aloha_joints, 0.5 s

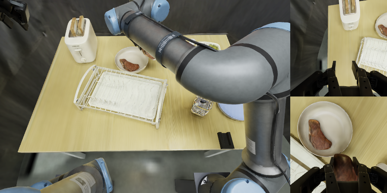R joints -55 -128 -63 -80 86 3, 696 -9 163, 3 -7 -100, 51 -86 7, 44. L joints -67 -79 -89 -83 93 24, 491 386 443, 27 17 -95, 0 -98 -18, 38. Camera 65 -11 745, 48 0 -88, -1 -100 0
[-1.163, -1.383, -1.550, -1.452, 1.623, 0.422, 0.43, -0.968, -2.231, -1.092, -1.402, 1.508, 0.054, 0.50]

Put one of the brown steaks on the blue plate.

[-1.163, -1.383, -1.550, -1.452, 1.623, 0.422, 0.44, -1.055, -1.900, -1.573, -1.255, 1.506, 0.138, 0.05]
